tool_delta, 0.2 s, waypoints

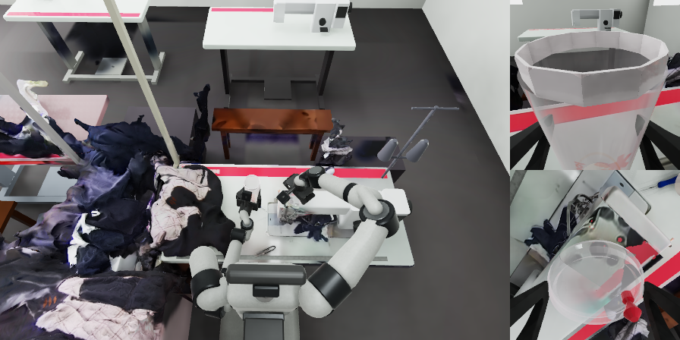R 178 1088 538, 0 100 0, -62 0 78, 84. L -18 1198 624, 26 7 96, 97 0 -26, 72. Camera 1349, 0 85 52, 100 0 0

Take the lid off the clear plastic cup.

R501500512500500500497 L500500500500500500496
